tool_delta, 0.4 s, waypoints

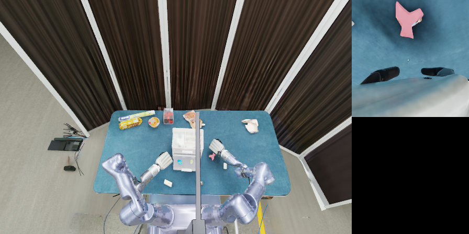R 295 1344 603, 26 91 33, -80 1 61, 37, tips -3 93 115, -15 124 138, -22 85 85, -38 77 76, -54 79 68. L -89 1269 467, -9 95 31, 81 -11 58, 11, tips -7 95 105, 9 110 137, 19 82 84, 31 76 70, 49 80 63. Camera 1411, -1 84 54, 100 1 0

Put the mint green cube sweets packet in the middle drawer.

R500500500500500500506t500500500i500500500 L429605461479482543489t500500500i500500500
